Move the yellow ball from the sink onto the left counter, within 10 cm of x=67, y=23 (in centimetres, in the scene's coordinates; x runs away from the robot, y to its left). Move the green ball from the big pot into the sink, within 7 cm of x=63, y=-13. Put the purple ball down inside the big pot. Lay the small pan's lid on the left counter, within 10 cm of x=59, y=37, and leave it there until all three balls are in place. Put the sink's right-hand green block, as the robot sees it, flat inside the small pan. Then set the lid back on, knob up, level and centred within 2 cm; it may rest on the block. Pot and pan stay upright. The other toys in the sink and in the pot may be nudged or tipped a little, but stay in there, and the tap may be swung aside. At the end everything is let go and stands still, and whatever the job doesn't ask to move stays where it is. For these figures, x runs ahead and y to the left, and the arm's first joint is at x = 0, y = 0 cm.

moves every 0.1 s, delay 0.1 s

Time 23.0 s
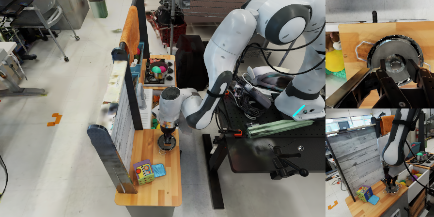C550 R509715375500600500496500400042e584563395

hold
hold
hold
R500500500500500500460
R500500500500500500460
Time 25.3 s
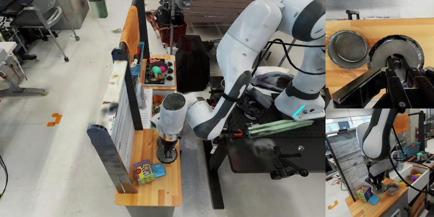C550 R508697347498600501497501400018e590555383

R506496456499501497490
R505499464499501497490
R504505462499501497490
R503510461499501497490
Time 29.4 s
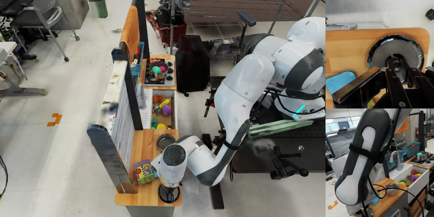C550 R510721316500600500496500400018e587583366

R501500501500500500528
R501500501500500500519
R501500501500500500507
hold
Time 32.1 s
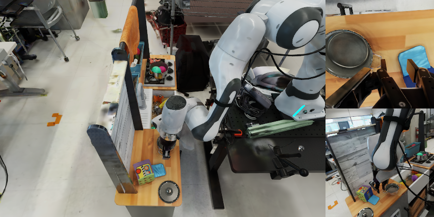C550 R505710357491599493493492401040e585562389

R504492531494501503500
R503493535494501503500
R504492528495500502500
R503492529494500503500
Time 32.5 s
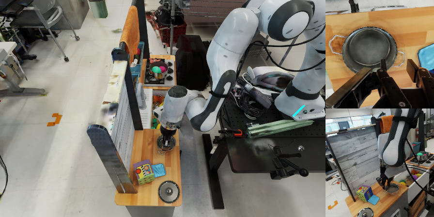C550 R505711369488599489492488401040e584562398

R502493530494501504500
R501494535494501504500
R502494527495501503500
R501496527494501503500
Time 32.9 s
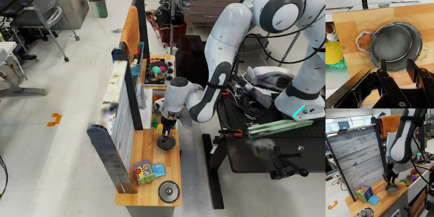C550 R504711381484598486491484402040e584562407

R499498528494500504500
R498500532493500505500
R498501524494500504500
R496504526494501505500
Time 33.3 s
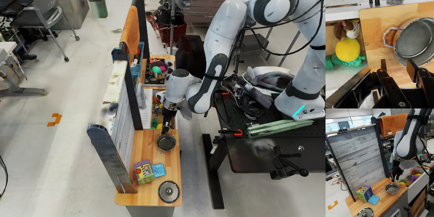C550 R504711392481597482490480402040e585562418

R494505527494501505500
R493506531493500506500
R493504523494500505500
R490506526494500505500
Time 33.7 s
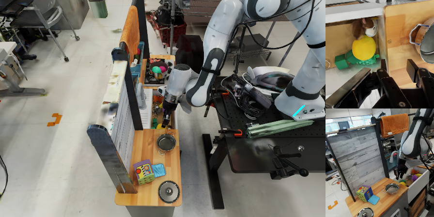C550 R505714403478595479489476404040e587566428

R487507528495500506500
R484509532494500506500
R484507524495500506500
R482511526495500506500
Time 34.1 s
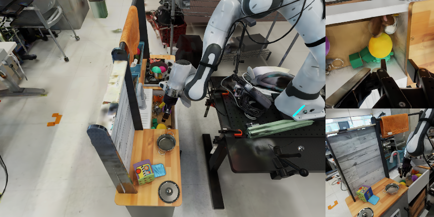C550 R504717414475594476489473405040e589570439

R481514527495500506500
R479516530494500506500
R482512521495499505500
R480516522495500504500
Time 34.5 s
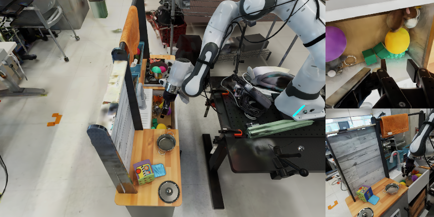C550 R502722424472592473489469405040e592577447

R479519520495500504500
R480516515496499504500
R479518511496499504500
R480517508497500504500
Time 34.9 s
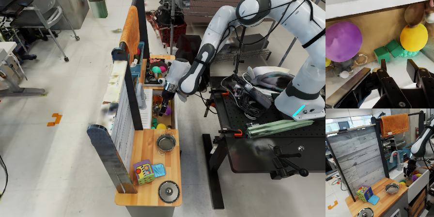C550 R500728430470591471489467406040e594586451

R481514505497500504500
R482512502497499503500
R483510500497499503500
R484508500498499503500
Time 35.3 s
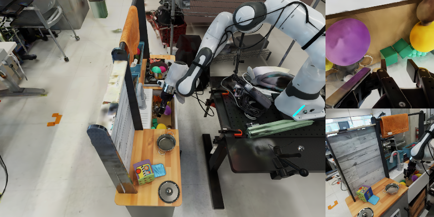C550 R498733432469590471489466407040e594592452

R486504500498499503500
R487504499
R488503498
R488503498
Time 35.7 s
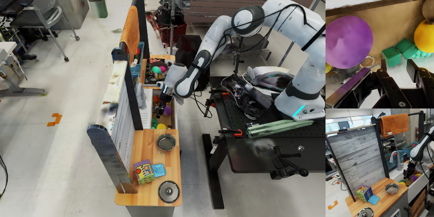C550 R496736432468590470489465407040e594596452

R488503497
R488503496
R488502496
R489500497
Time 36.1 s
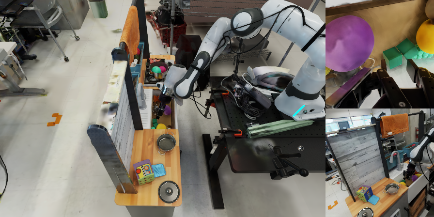C550 R495737432468590470489465407040e594598452

R489498498
R490497498
R490496498
R491496498
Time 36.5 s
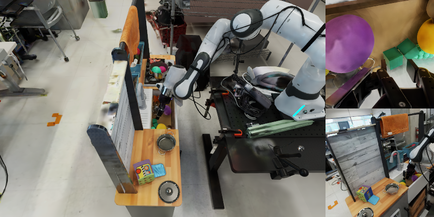C550 R495738431468590470490465407040e594599451

R492497498
R496499500
hold
hold
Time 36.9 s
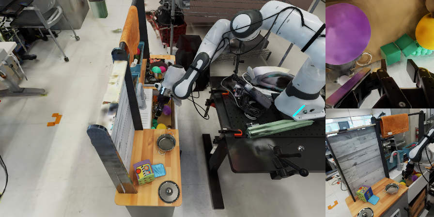C550 R493737431467589469492464407040e594600452

hold
hold
R500498498
R500498498
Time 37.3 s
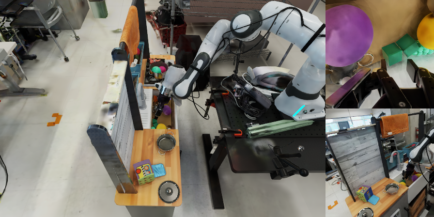C550 R493737431467589468491464407040e594601452

hold
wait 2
R500502499
R499505499
R499505499
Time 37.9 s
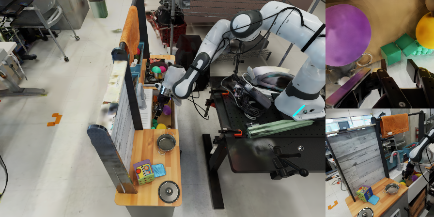C550 R493737431467589468491463407040e594601452

R497507499
R495509499
R495509499
R494511499
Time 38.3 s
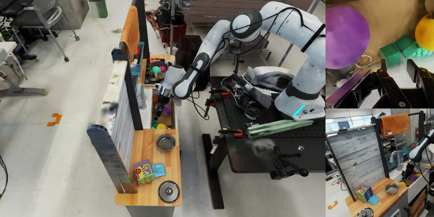C550 R493738430467589468491463408040e594602452

R493512499
R494511500
R494511500
R493511500
